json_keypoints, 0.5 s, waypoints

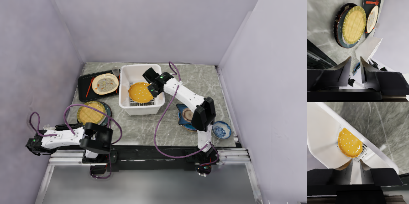R 361 -7 175, 50 -3 -86, -71 -58 -39, 26. L 134 398 164, 78 -8 -62, 62 -5 79, 32. Camera -174 17 959, 51 -3 -86, -1 -100 3
{"right": {"points": [300.4, -3.5, 278.6, 377.0, 5.9, 183.8, 344.6, -20.7, 166.0]}, "left": {"points": [39.7, 407.2, 238.2, 149.5, 396.5, 184.4, 117.7, 399.1, 143.7]}}

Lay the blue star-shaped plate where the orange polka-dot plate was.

{"right": {"points": [276.5, -61.1, 338.5, 363.2, -35.8, 255.3, 328.9, -62.3, 227.5]}, "left": {"points": [40.3, 407.4, 238.5, 149.4, 396.7, 183.6, 117.8, 398.7, 143.8]}}
